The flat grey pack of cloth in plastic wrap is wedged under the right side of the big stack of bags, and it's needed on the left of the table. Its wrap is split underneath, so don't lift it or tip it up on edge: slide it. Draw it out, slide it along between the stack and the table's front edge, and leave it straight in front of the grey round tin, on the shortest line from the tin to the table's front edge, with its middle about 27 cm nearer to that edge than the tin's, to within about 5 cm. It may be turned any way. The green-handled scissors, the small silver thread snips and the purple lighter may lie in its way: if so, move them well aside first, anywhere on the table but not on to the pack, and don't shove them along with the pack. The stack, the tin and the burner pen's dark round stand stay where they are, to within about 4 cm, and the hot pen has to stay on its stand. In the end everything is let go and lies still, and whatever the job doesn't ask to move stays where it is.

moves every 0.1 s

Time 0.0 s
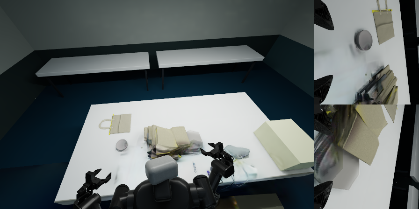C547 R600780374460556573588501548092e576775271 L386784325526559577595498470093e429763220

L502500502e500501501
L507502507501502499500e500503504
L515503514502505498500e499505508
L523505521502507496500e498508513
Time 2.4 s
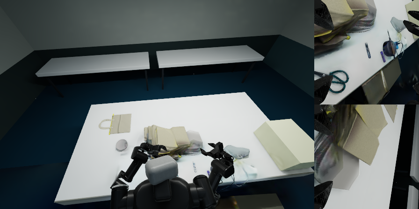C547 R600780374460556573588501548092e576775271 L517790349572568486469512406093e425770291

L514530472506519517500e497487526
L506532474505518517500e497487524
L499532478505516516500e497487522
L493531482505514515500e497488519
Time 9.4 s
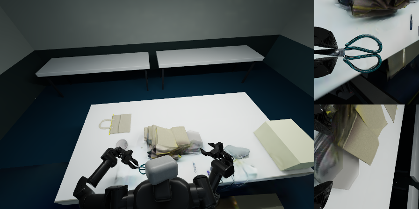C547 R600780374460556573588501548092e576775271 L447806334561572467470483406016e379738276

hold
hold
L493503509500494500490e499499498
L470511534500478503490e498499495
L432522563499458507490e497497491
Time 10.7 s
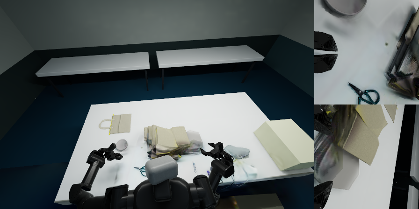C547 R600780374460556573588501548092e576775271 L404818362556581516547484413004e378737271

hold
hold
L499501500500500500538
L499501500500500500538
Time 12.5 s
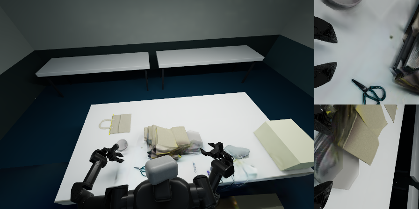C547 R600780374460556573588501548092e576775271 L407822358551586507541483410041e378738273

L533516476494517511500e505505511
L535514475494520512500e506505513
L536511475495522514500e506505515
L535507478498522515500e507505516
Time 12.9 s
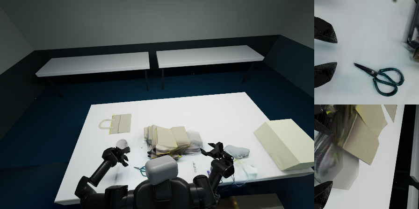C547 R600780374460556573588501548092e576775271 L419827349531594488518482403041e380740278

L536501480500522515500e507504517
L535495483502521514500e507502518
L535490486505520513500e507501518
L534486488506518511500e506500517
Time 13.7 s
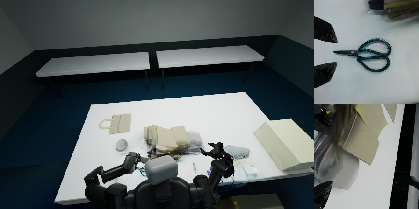C547 R600780374460556573588501548092e576775271 L443817340496600498477497403041e385740290

L518488492504507501500e502498507
L511493495503504500500e501498504
L505498496e500499501
hold
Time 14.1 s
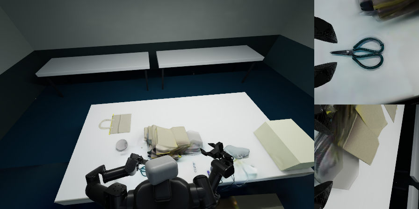C547 R600780374460556573588501548092e576775271 L447815339495600501472500404041e385740292

hold
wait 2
L500506500
L499512500
L499516498
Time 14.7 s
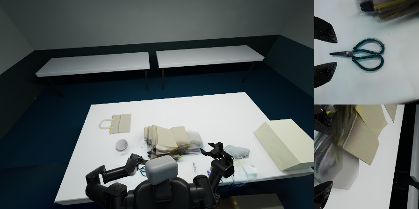C547 R600780374460556573588501548092e576775271 L446817339495600503472501404041e385740292

L500511497
L500511497e501498504
L500514498e501499504
L498515500
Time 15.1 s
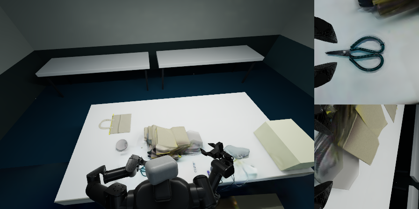C547 R600780374460556573588501548092e576775271 L446822339495600502472501404041e386741292

L499515499
L500516497
L500513497
L500513497
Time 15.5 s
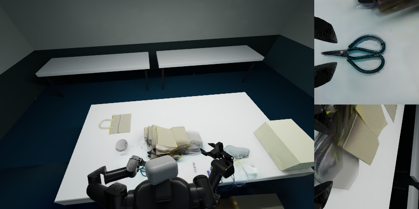C547 R600780374460556573588501548092e576775271 L446827339495600502472501404041e387742292

L500515498
L500513497
L500512497
L500512498
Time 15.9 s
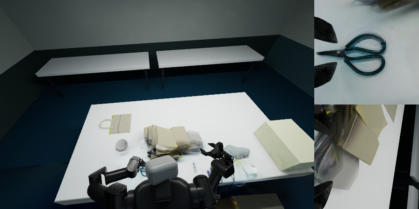C547 R600780374460556573588501548092e576775271 L446832339495600503472501404041e388744291

L499512498
L500512498
L500508498499501500465
L500504498499501500465
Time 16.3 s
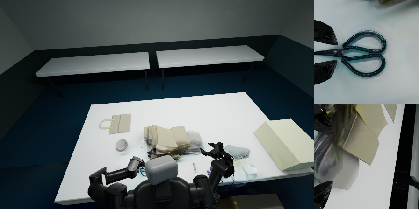C547 R600780374460556573588501548092e576775271 L446835339495600502472501404026e388745291

L500502499499500500475
L500501499499500500490
L499501499500500500489
L499501499500500500489
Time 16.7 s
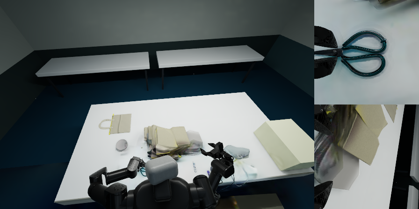C547 R600780374460556573588501548092e576775271 L446835339495600502471501404019e388745291

L500495499
L500489499
L500488500
L501486503
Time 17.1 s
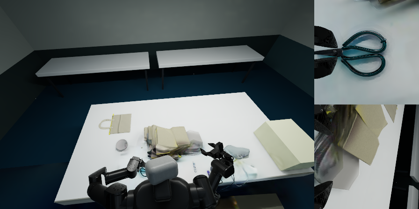C547 R600780374460556573588501548092e576775271 L446832338495600501472499404019e387744291

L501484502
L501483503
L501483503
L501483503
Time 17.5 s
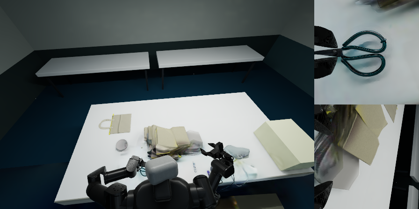C547 R600780374460556573588501548092e576775271 L446828338495600501471499404019e386742291

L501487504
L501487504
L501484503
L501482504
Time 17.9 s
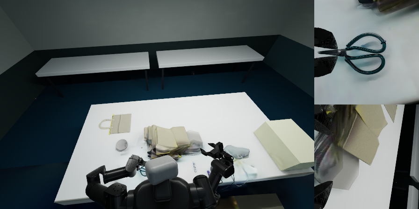C547 R600780374460556573588501548092e576775271 L446822338495600501471499404011e385740292

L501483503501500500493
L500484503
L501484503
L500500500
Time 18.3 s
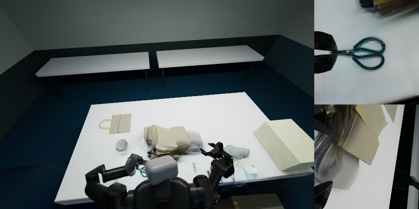C547 R600780374460556573588501548092e576775271 L446817338495600501471500404004e385739293

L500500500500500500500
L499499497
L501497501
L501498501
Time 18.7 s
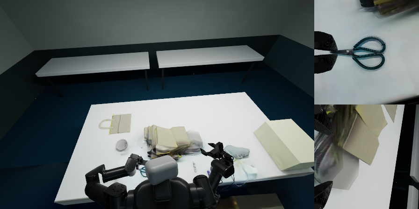C547 R600780374460556573588501548092e576775271 L446817338494600500472499404004e385739293

L501498501
L502504501501501500522
L503510500501501500522
L503515498500501499517
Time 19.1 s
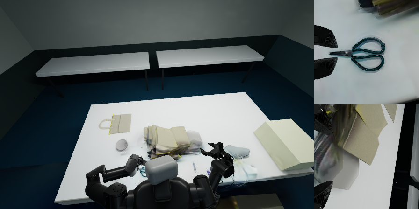C547 R600780374460556573588501548092e576775271 L446820338495600502471500404022e385740293

L502513497500501499506
L501511498500500500512
L501511500500500500510
L501512499500500500508
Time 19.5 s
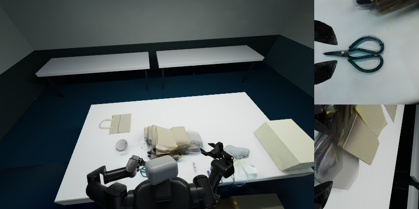C547 R600780374460556573588501548092e576775271 L447824338495600502470501404033e386741292

L500511498
L501510498
L501508499
L501508498
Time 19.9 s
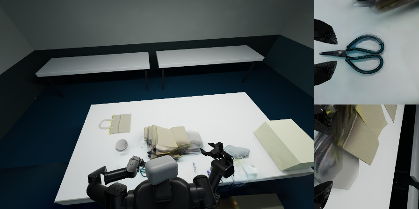C547 R600780374460556573588501548092e576775271 L447828338495600502471501404036e387743292

L501507498
L501507498
L501504499
L500504499
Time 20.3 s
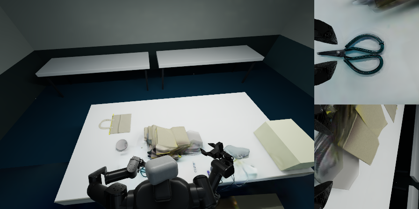C547 R600780374460556573588501548092e576775271 L447830338495600502471501404036e387743292

L500505499
L500505498
L501504499
L501504499
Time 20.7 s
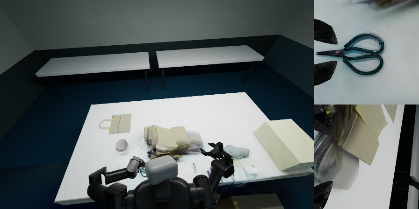C547 R600780374460556573588501548092e576775271 L447831338495600502471500404036e388744291

L501505499
L500504498
L500504498
L500504499
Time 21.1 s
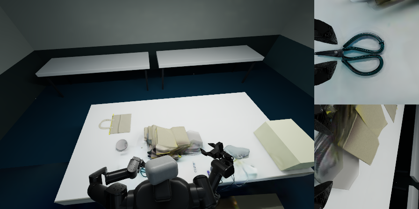C547 R600780374460556573588501548092e576775271 L447832338495600502471501404036e388744291

L500504499
L501504499
L501505499
L501505498
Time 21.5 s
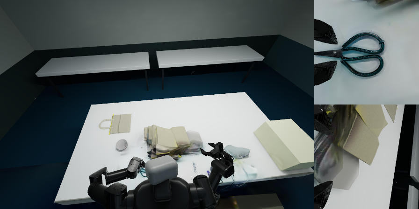C547 R600780374460556573588501548092e576775271 L447834338495600502471501404036e388745291

L500503498
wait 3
Le500500499
L499502498e500500499
L499502499e500500500
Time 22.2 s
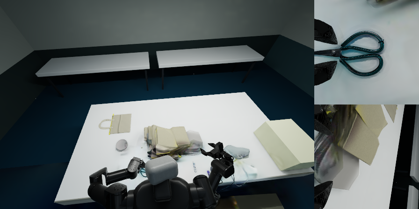C547 R600780374460556573588501548092e576775271 L447835337495600502470500404036e388745291

Le500500500
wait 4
L500501500
L500503500
L500503500
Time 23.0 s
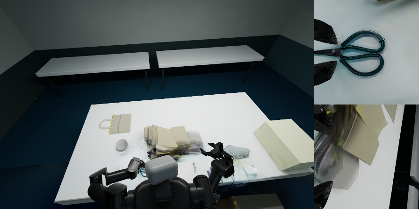C547 R600780374460556573588501548092e576775271 L447835337495600502470500404036e388745291

hold
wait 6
L500501500
L500502500
hold
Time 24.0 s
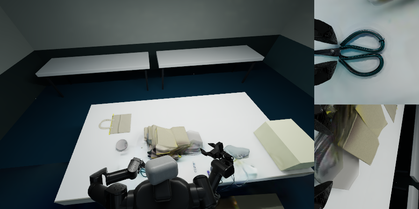C547 R600780374460556573588501548092e576775271 L447836337495600502470500404036e388746291

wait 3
L500501500
L500502500
hold
hold
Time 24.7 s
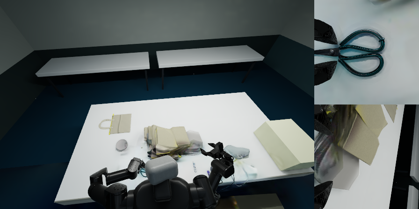C547 R600780374460556573588501548092e576775271 L447837337495600502470500404036e389746291

hold
hold
L500501500
L500502500
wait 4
L499499499
L498497500
L498498500500500500470
L500498500500500500470
L500499501500500500478
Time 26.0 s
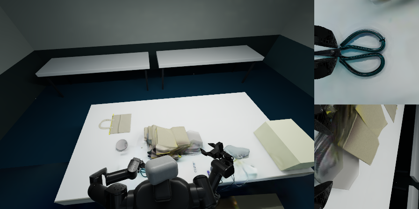C547 R600780374460556573588501548092e576775271 L447837337495600502470500404020e388745291

L500499501500500500487
L500499501500500500487
L500499501500500500487
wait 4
L500497500
L500494500
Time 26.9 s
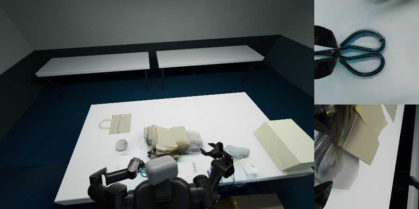C547 R600780374460556573588501548092e576775271 L446836337495600501470500404020e388745291

L494494500
L488495500501498500490
L488497500
L489499498500498500490
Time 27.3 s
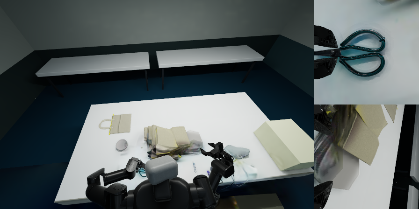C547 R600780374460556573588501548092e576775271 L443834337495600502472500404020e386743289

L487500498500497500490
L485499498500497500490
L485499498500497500490
L486500498500497500490
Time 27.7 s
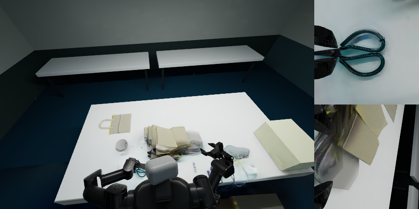C547 R600780374460556573588501548092e576775271 L437834336495600501476500403020e383741286

L486500498500497500490
L489500498
L488499499500497500490
L487500498500496500490
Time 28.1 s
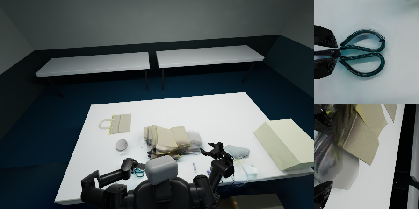C547 R600780374460556573588501548092e576775271 L432834335495600501480499402020e381738283

L485500499501495500490
L485500498500495500490
L485499498500496500490
L484499499501496500490
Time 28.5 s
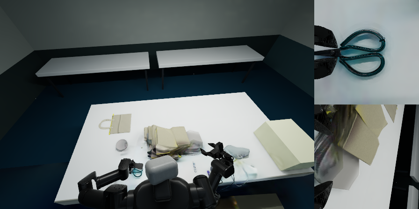C547 R600780374460556573588501548092e576775271 L427834335495600500485500401020e379736281

L488500499500497500490
L488500499500497500490
L486500499500495500490
L483500499500494501490
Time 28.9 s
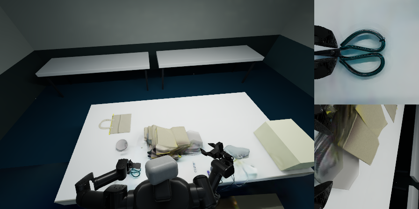C547 R600780374460556573588501548092e576775271 L421834334495600500492500400020e377733278

L484500499500495501490
L483500499500495500490
L483500499501495500490
L486500500501496501490
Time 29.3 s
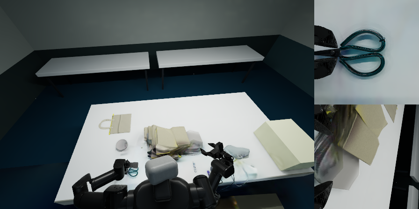C547 R600780374460556573588501548092e576775271 L415834334495600500498500400020e375730276

L487500498500495501490
L485500499500494500490
L482500500500494501490
L483500500500494501490
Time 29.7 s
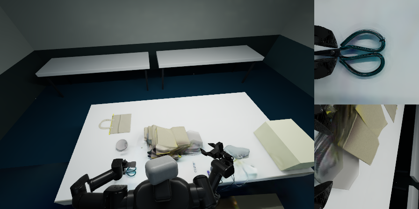C547 R600780374460556573588501548092e576775271 L411834333495600500505500400020e374729275

L484500499500493500490
L482500499500493501490
L482500500500493501490
L483500499500492500490
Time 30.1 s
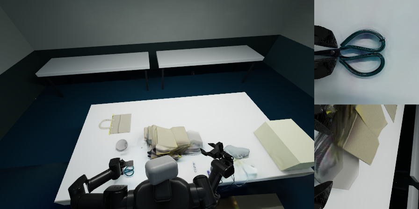C547 R600780374460556573588501548092e576775271 L405834332496600498516499401020e373726274

L482499500501491501490
L482499500501491501490
L485500500500493501490
L483500500500492501490
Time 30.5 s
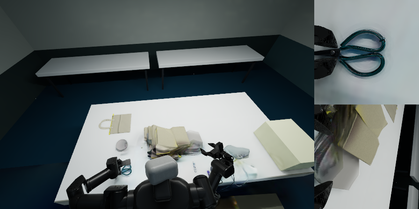C547 R600780374460556573588501548092e576775271 L399834332496600498527500404020e372724272

L484500500500491500490
L481499500500491501490
L482499500500491501490
L487500500500494501490
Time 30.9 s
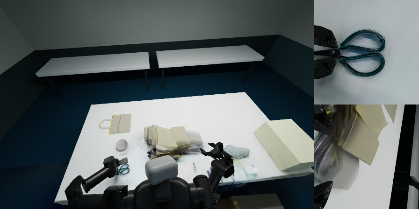C547 R600780374460556573588501548092e576775271 L393834332496600498538499408020e372723272

L486500500501493501490
L485500499500491500490
L481499500500491501490
L482499501501491501490
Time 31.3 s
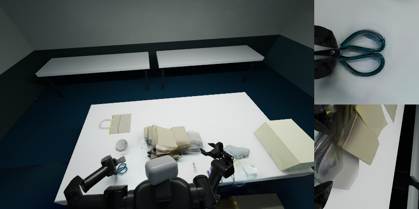C547 R600780374460556573588501548092e576775271 L388834332497600497549500413020e372722271

L487500500500494501490
L487500500500493501490
L486500500500491501490
L483499500500491501490
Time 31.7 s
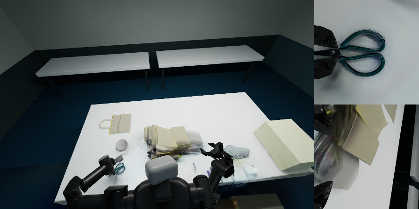C547 R600780374460556573588501548092e576775271 L383834331496600497558500419020e371722271

L483500500500491500490
L487500500500494501490
L486499501500494501490
L486500500500492500490
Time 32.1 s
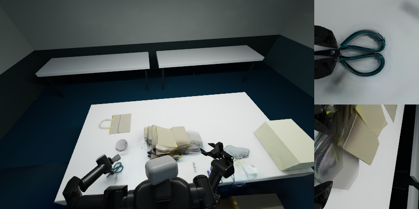C547 R600780374460556573588501548092e576775271 L379834331497600496566499425020e371721271

L482500501501491501490
L482499500500492501490
L484499499500493501490
L485500500500493501490
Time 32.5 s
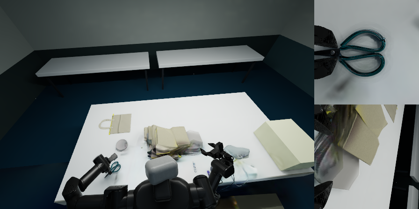C547 R600780374460556573588501548092e576775271 L373834332497600496574500432020e371721271

L484500500500493501490
L483500500500492500490
L483499500500492500490
L483500500500492501490
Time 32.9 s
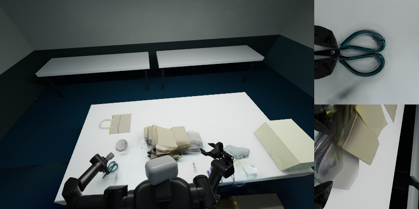C547 R600780374460556573588501548092e576775271 L367834331498600496580499440020e371721271

L489500501500495501490
L489500501500495500490
L486499501500494500490
L483499502500493501490
